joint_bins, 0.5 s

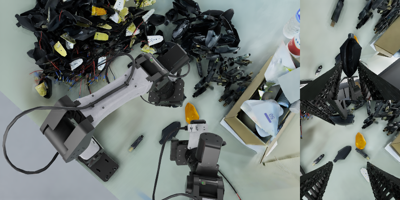R joints 32 67 39 -28 -13 -6, 232 -11 99, 34 47 -81, 69 -72 -13, 81. L joints -8 90 67 -57 24 -46, 294 90 114, 9 -42 -90, 57 -73 39, 37. Camera 77 6 1052, 18 15 -97, 65 -76 0

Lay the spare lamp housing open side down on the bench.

87 113 99 172 64 66 224 130 144 142 107 176 96 70
